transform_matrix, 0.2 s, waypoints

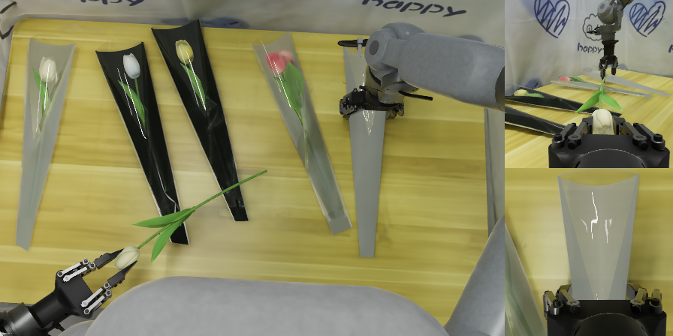R 495 -243 10, 0 0 -100, 1 -100 0, 78. L 179 194 120, 64 -73 -24, -75 -66 0, 29. Camera 107 -29 1122, 24 1 -97, 5 -100 0
right matrix: 1.000 0.015 0.000 0.495 0.015 -1.000 -0.004 -0.243 0.000 0.004 -1.000 0.010; gripper: 0.078
left matrix: 0.161 -0.754 0.636 0.179 -0.183 -0.656 -0.732 0.194 0.970 0.002 -0.244 0.120; gripper: 0.029

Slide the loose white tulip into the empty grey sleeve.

right matrix: 1.000 0.014 -0.001 0.496 0.014 -1.000 -0.004 -0.243 -0.001 0.004 -1.000 0.011; gripper: 0.075
left matrix: 0.161 -0.754 0.637 0.179 -0.182 -0.656 -0.732 0.194 0.970 0.001 -0.243 0.120; gripper: 0.026
